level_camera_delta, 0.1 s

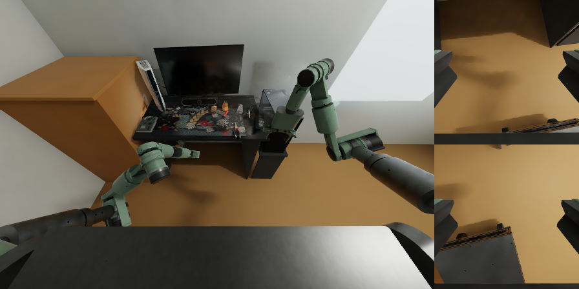R 297 525 476, 5 99 11, 97 -2 -25, 75. L -157 572 423, 12 82 56, 99 -4 -16, 75. Base. Head 0 49. Camera 740, -1 76 65, 100 1 0

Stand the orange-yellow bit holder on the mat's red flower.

R480509510498513502500 L556502503513503498500 B500500501 E500500
